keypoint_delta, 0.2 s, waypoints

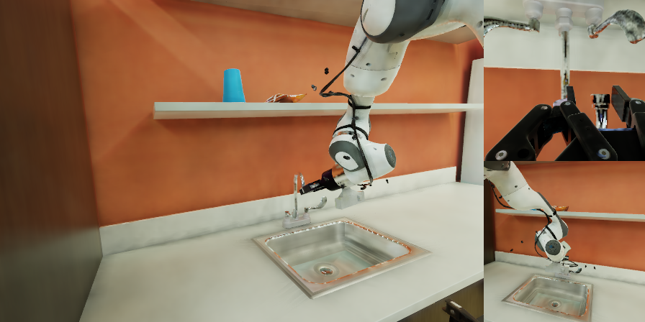R 243 248 903, -49 46 74, -83 1 -55, 40. Camera 421, -1 13 99, 100 5 0

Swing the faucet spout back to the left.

R507491508501499503494498498
